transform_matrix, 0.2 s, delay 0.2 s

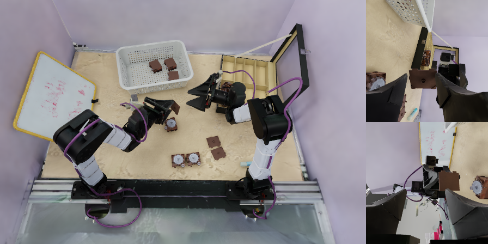R 346 -56 179, 28 96 1, 1 1 -100, 78. L 334 32 123, 87 -45 -21, 15 -17 97, 55. Camera -186 12 975, 46 -4 -89, 0 -100 4
right matrix: 0.961 0.008 0.277 0.346 -0.277 0.006 0.961 -0.056 0.006 -1.000 0.008 0.179; gripper: 0.078
left matrix: 0.471 0.152 0.869 0.334 0.879 -0.169 -0.447 0.032 0.079 0.974 -0.213 0.123; gripper: 0.055

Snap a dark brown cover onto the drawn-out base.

right matrix: 0.961 0.010 0.277 0.346 -0.277 0.007 0.961 -0.056 0.008 -1.000 0.010 0.179
left matrix: 0.505 -0.001 0.863 0.340 0.863 0.001 -0.505 0.023 0.000 1.000 0.001 0.178; gripper: 0.014
